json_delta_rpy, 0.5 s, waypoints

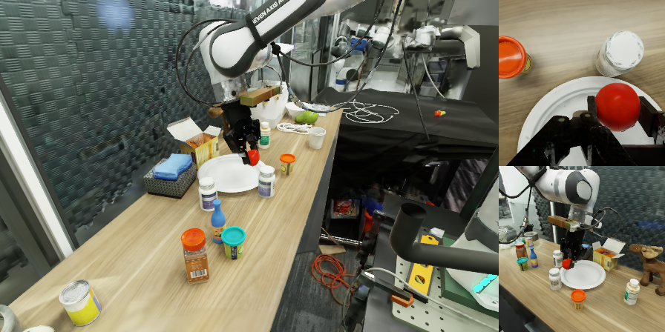R 574 14 97, -35 3 -94, 6 100 1, 39. Camera 246 588 470, 43 -74 -52, -86 -50 0

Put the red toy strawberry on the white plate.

{"arm": {"position": {"x": 14.9, "y": -8.8, "z": -28.2}, "rotation": {"roll": -0.9, "pitch": -0.3, "yaw": 0.9}, "grip": 0.01}}
